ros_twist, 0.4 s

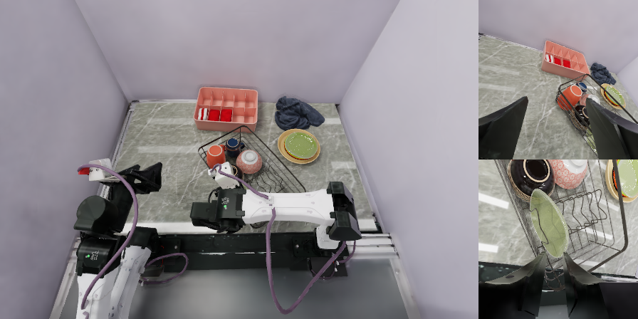R 132 -13 187, 75 -10 -65, 24 -88 41, 26. L 184 271 303, 99 -12 3, -12 -90 41, 86. Camera -126 10 857, 51 -2 -86, -1 -100 2

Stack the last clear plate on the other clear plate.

right_twist: {linear: {x: 0.012, y: -0.002, z: -0.031}, angular: {x: -0.03, y: 0.02, z: 0.02}}
right_gripper: {position: 0.028}
left_twist: {linear: {x: 0.000, y: 0.000, z: 0.000}, angular: {x: 0.00, y: 0.00, z: 0.00}}
left_gripper: {position: 0.086}
